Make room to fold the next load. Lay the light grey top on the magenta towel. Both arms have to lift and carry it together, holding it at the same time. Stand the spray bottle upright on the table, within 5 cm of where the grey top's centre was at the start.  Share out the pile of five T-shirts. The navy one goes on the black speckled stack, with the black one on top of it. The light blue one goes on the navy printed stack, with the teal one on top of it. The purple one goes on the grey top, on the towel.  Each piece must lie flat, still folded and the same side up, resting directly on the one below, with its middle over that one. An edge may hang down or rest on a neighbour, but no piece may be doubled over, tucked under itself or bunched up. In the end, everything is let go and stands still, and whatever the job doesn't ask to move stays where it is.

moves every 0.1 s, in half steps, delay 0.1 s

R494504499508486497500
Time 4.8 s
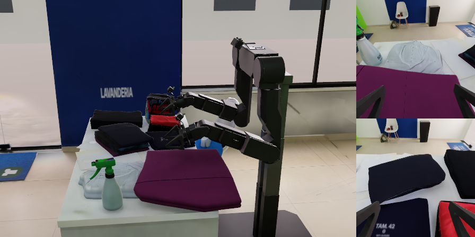C520 R475674753408538488487499599099e588684780 L486671642406534492492500600099e603685641

R486508497517474494500 L502504502
R477506512521472494493 L502504502
R477510504519470494493
R480516502521470494493
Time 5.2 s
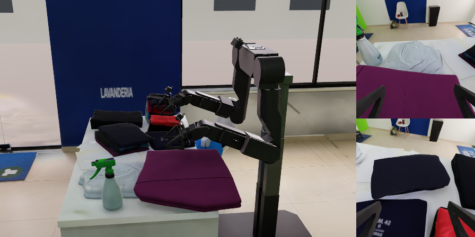C520 R473674753412542477469489595094e583681790 L486671642406534492492500600099e603685641

R479520504521470492500
R477518506521470490494
R477514506519470492500
R477514506519472492494
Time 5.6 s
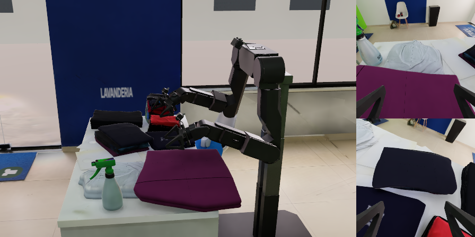C520 R470676752421550464448477582086e575674802 L486671642406534492492500600099e603685641

R479518508521472492500
R479516508521472492494
R479516510519472490500
R477516508519472492495
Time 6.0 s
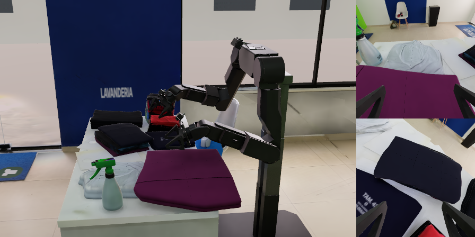C520 R467678752433559455430469564078e564666811 L486671642406534492492500600099e603685641

R477516510521472492500
R479516510521472490494
R477514510519474492495
R477514510519474492494
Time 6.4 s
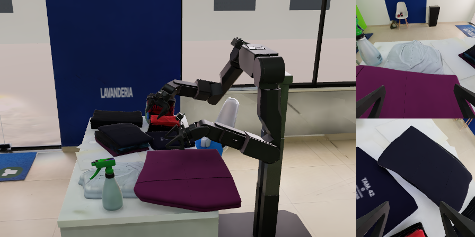C520 R463680752447569451416464541071e552657815 L486671642406534492492500600099e603685641

R481518512519472490500
R476516514521474492494
R474514517521476492500
R481514512519474492494
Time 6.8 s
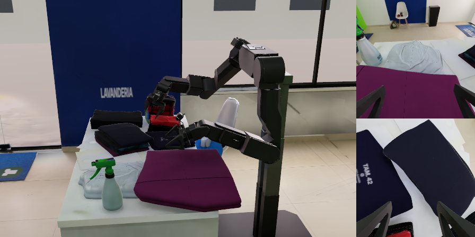C520 R460682752462578451408465515063e541648815 L486671642406534492492500600099e603685641

R479514512521474492500
R481514506521472490494
R480512500519472492500
R481514492517472492495
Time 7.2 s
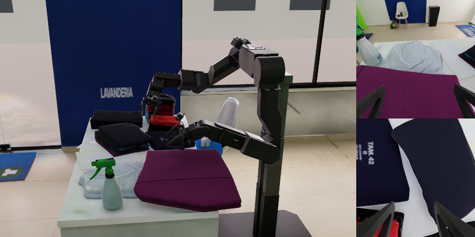C520 R457684755475587458406468489056e530638813 L486671642406534492492500600099e603685641

R483518494517472492500e436424477
R474528501517474492500e433414469
R468536519523478494500
R472536515515486494500
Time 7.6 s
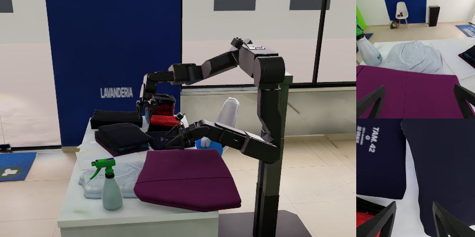C520 R452687755487592464409474466052e518625808 L486671642406534492492500600099e603685641

R486528501509492495500
R488522503509494495500
R485518506508492497500e473470467
R483516504510492499500
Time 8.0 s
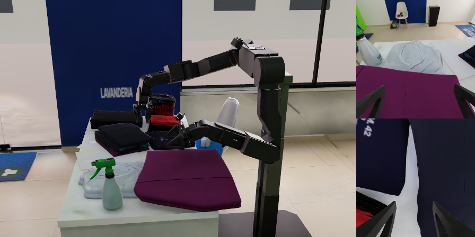C520 R449693757493595469412479458052e512619802 L486671642406534492492500600099e603685641

R490512501506492497500
R490516503506494497500
R488514503506494499500
R488510503506494499500
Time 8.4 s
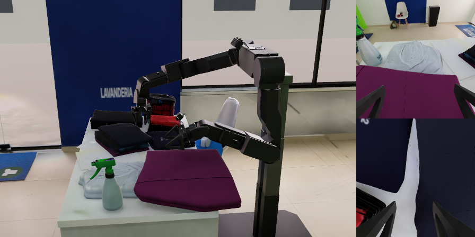C520 R447695757496596472414483452052e508615796 L486671642406534492492500600099e603685641

R490510503506494499500
R492506499
R494500497
R494498497
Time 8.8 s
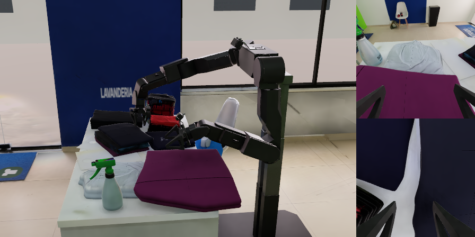C520 R446697758498597475416485449052e506614793 L486671642406534492492500600099e603685641

R494498497
R496498496
R497498494
R496498496
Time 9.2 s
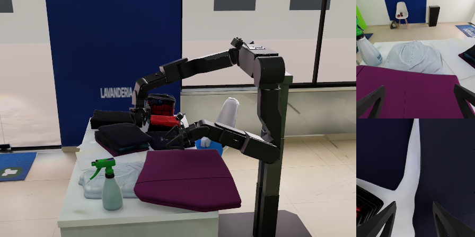C520 R446697758498597475415485449052e506614792 L486671642406534492492500600099e603685641

hold
hold
hold
hold
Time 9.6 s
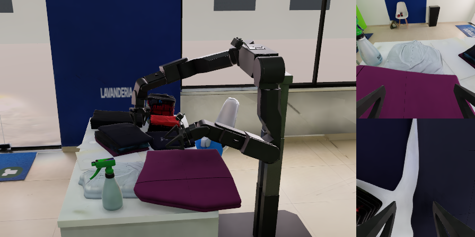C520 R446697758497597475416485449052e506614792 L486671642406534492492500600099e603685641

R502506500
R504510500
R506512501498502500500
R508514501
R514522501
R516520500
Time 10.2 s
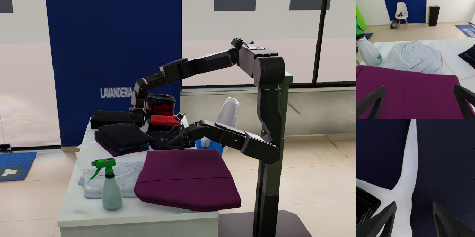C520 R445698758496597476416484449052e506614792 L486671642406534492492500600099e603685641

R514518499
R512518499
R512516499
R516520500
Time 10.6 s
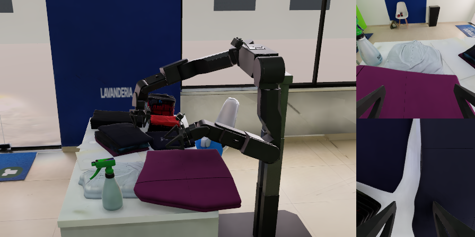C520 R446700758496597476416484449052e506616792 L486671642406534492492500600099e603685641

R516524500
R518524500
R500500500500500500500
hold
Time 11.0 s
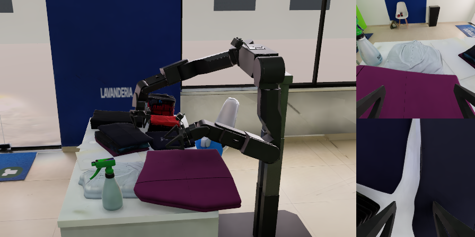C520 R446700758495597476416483449052e506616792 L486671642406534492492500600099e603685641

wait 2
R504496500498500500488
R508492499498500500488
R508494501500500500460
R508496499498500500460
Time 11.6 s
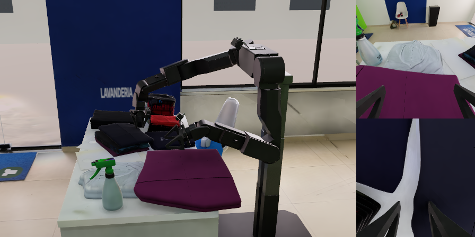C520 R446700758495597477416483449032e507616792 L486671642406534492492500600099e603685641

R506498499498500500475
R506498497496498500492
R506498497496498500492
R506500499498500500492
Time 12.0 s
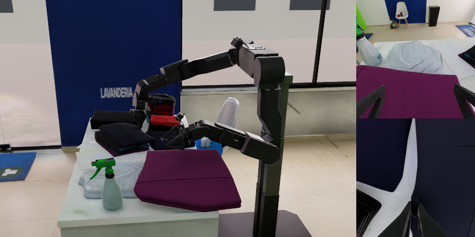C520 R446699758495597477416483449009e507616793 L486671642406534492492500600099e603685641

R489464491495500506492
R474428481491498513492
R459408474486498521492
R449402468485500525492
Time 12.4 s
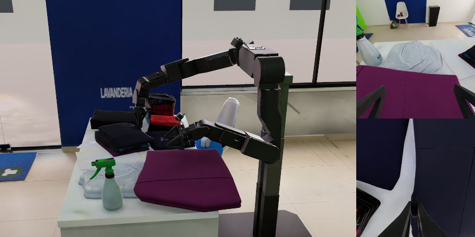C520 R444693757490596473416478450009e508614796 L486671642406534492492500600099e603685641

R470442479491500513492
R491480489
hold
hold
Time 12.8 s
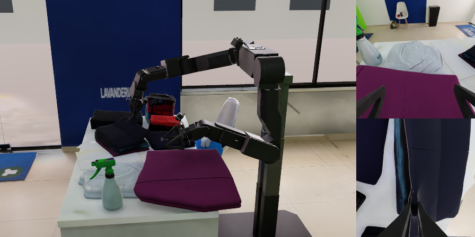C520 R439683753483593468419468451009e508611798 L486671642406534492492500600099e603685641

hold
R487456491499498510492
R476412483498496518492
R480384478505496527492
R488382481517496532492
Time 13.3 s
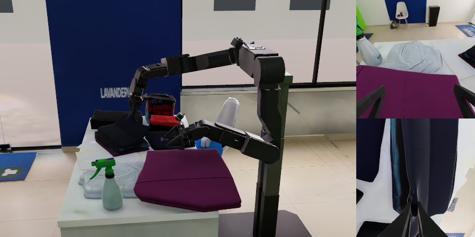C520 R437675752476593470421464450009e508609800 L486671642406534492492500600099e603685641

R504420484521494526492
R505448490524494525492
R492470519510502515492
R479486550501510508492
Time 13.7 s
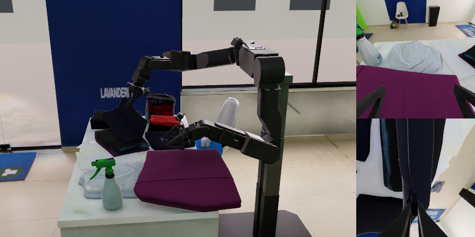C520 R436661752460590484429459443008e510606803 L486671642406534492492500600099e603685641

R472496571502518504492
R465496581502520504492e508476519
R459494580500518504492e505472515
R462494591504518502492
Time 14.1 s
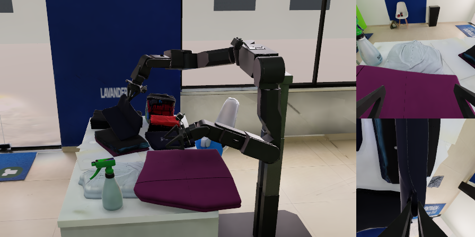C520 R431659761456589486426455449008e512605806 L486671642406534492492500600099e603685641

R473498568504516502492
R473498564502516502492
R465496567500516502492
R459494584500520502492
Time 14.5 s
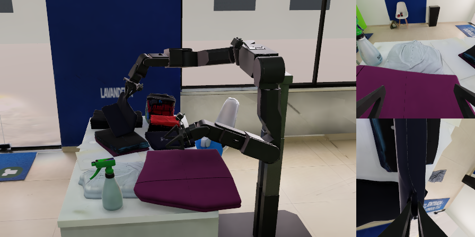C520 R426660771454588489423454456008e512602808 L486671642406534492492500600099e603685641

R469494565502516502492
R471500561500516502492
R465504563498518504492
R464504573500520502492
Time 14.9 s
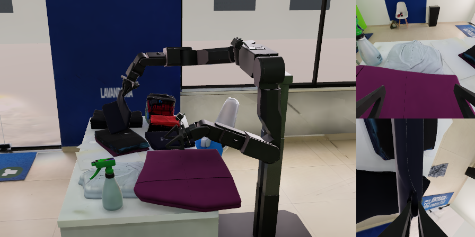C520 R420660783452587491420452464009e512600807 L486671642406534492492500600099e603685641

R473506547494528501492
R479506526488536503492
R486514503477534504492
R492528503480534502492
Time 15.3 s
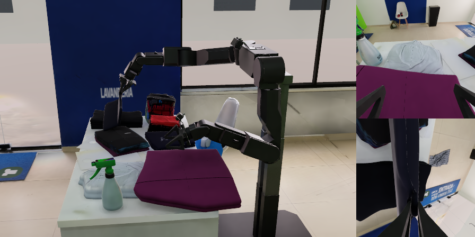C520 R415659792448585497416448484009e511601805 L486671642406534492492500600099e603685641

R493536505480536502492
R491532505480536502492
R494530499480534502492
R496530498480534502492
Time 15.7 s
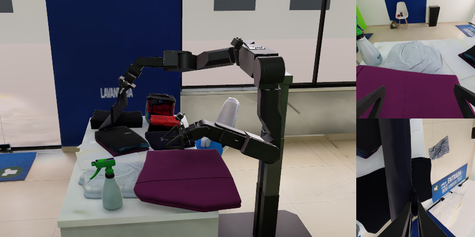C520 R413664795444583499418445513009e512609806 L486671642406534492492500600099e603685641

R498534496482534502492
R501536494486536503492
R501534488490536503492
R502532480494532503492
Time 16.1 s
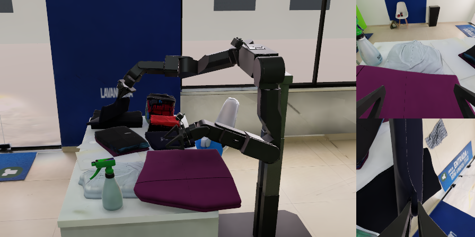C520 R413669798443582508427445541008e514617805 L486671642406534492492500600099e603685641

R499524468494530503492
R500522466493532505492
R501524468493532505492
R507530473494532503492
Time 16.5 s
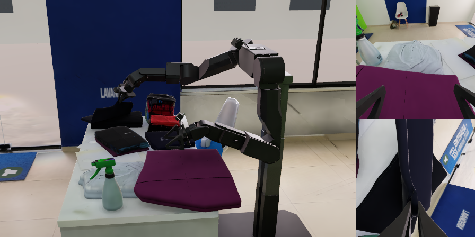C520 R413674797445580523443444560008e515627802 L486671642406534492492500600099e603685641

R507538475494534503492
R509548475494534503492
R512560477492530499492
R514564483492526497492
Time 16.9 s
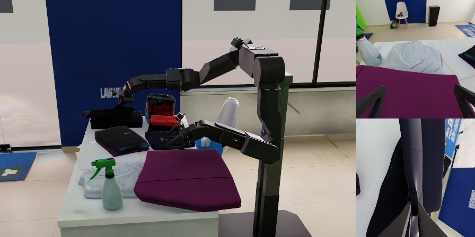C520 R414680795448579533464444575008e515634796 L486671642406534492492500600099e603685641

R516560498496524496492
R514544499499512494492
R512538497494510495492
R508534497492514499492
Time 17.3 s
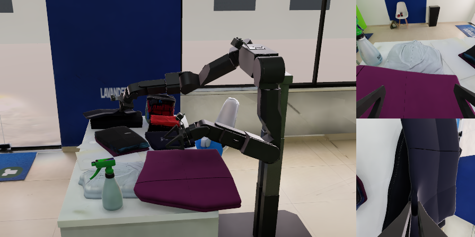C520 R415687794453580538474447581008e514636791 L486671642406534492492500600099e603685641

R509536493490514497492
R509536489490510495492
R507530491490508497492
R503522492486512499492
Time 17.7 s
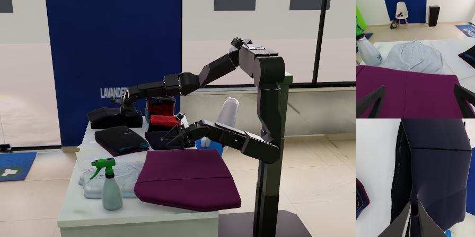C520 R416693794456582537481451585008e513637789 L486671642406534492492500600099e603685641

R501520490478514500492
R499520486476514501492
R501516490486508501492
R505512490494502495492
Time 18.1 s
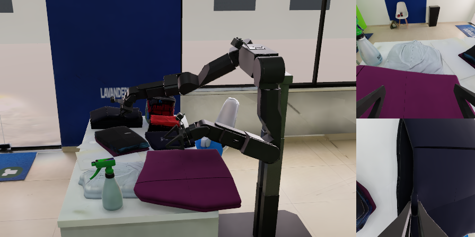C520 R416695794457585531490462592009e513637788 L486671642406534492492500600099e603685641

R503508488
R501506488
R501506488
R501506488
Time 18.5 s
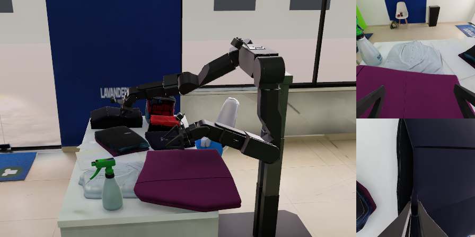C520 R416696794457585530490462592009e513636787 L486671642406534492492500600099e603685641

R501504490
R501502494
hold
hold
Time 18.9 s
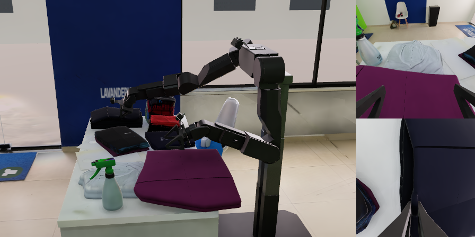C520 R416696793458586529490463592009e512636787 L486671642406534492492500600099e603685641

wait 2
R500500500500500500522
R500500500500500500522
R500500500500500500517
hold
